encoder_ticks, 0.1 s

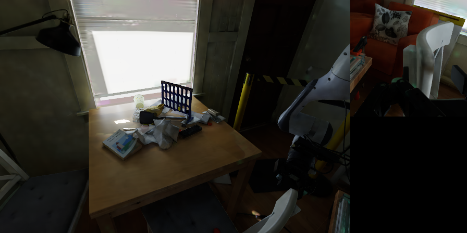R joints -12 24 -26 -146 50 83 -10, 261 29 143, -7 99 -15, 97 10 22, 63. Camera 297 581 662, 59 -62 -52, -72 -69 2
1910,2322,1750,384,2619,2995,1939,63

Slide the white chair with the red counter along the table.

1926,2309,1755,357,2632,3028,1932,62
